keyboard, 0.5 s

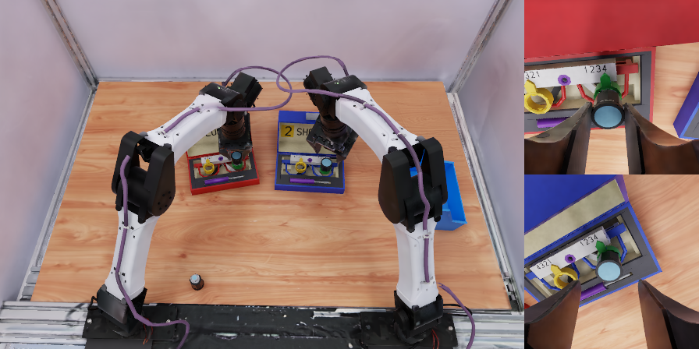R 156 839 587, 20 94 27, 83 -2 -55, 55. L -85 871 608, -2 95 31, 100 0 7, 29. Camera 942, -2 85 53, 100 2 0

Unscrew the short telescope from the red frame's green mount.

L> a2 f1 i1 q19 j1 x17
